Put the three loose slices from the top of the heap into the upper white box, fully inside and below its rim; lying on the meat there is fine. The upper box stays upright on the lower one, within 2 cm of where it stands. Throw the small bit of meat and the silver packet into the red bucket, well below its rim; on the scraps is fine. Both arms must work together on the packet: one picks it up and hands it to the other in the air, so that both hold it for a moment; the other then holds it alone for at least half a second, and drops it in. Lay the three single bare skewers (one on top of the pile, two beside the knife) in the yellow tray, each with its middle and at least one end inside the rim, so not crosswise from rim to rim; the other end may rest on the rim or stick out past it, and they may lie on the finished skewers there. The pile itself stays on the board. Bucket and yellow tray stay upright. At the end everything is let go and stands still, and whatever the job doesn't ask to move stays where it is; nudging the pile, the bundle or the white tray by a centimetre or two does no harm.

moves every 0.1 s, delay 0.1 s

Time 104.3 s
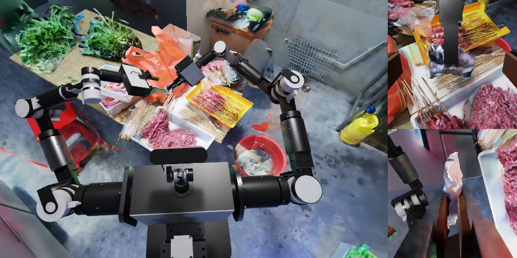C560 R469690408422548461543588522006e593674388 L461673403572559536544500410074e334669365

L488475494
L498493498
hold
hold
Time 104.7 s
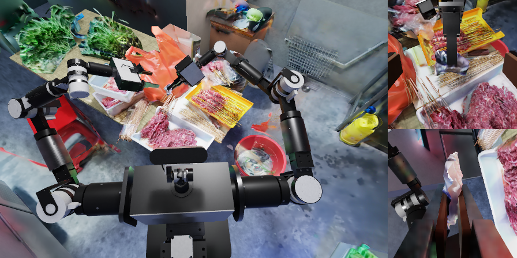C560 R469690408422548461543588522006e595673388 L458667402572559536544500410074e332665363

R509505502501501497494e506496499
R534517505503502489494e522489496
R569531508504504481494e542481492
R602542510504507474495e561474484
R630546509503510468495e571471475
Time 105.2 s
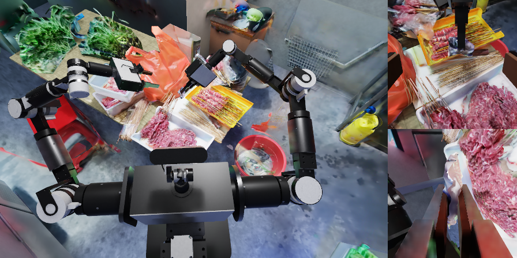C560 R498704411436570468567571523006e611666384 L458667402572559536544500410074e332665363

R650545501501513465495e577472465
R660541489498515466495e579476456
R657534476496517469495e576482450
R645529464495517472495e569489447
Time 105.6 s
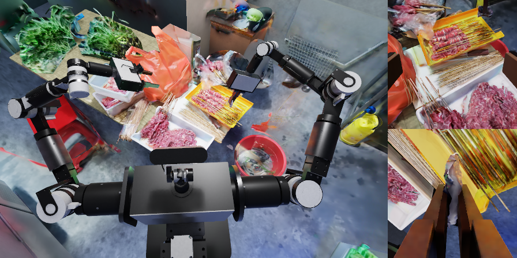C560 R574724407480595477598521501006e645657367 L458667402572559536544500410074e332665363

R618522460495515478495e555496452
R586517463495511484495e540499461
R549509476497506491495e523501476
R518503491499502497495e509501491
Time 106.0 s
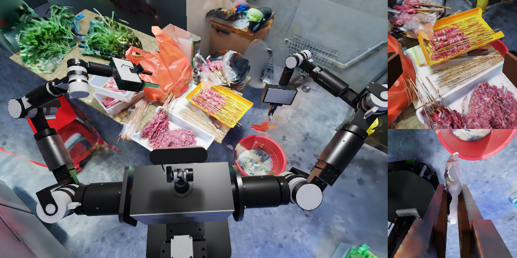C560 R605730396497597474599500487006e662655354 L458667402572559536544500410074e332665363

R502500499
hold
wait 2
R501509503e501503502
R502532511500502501494e502514509
